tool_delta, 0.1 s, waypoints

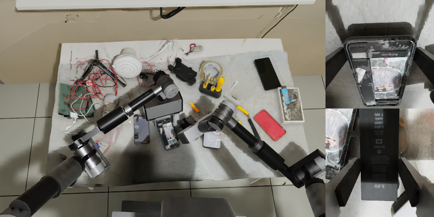R 129 1168 387, -18 95 25, 83 1 56, 37. L 26 1204 433, 7 98 -21, 96 -1 28, 67. Camera 1228, 1 92 38, 100 -2 0

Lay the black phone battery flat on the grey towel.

R512515503503500488463 L495493502496500483458
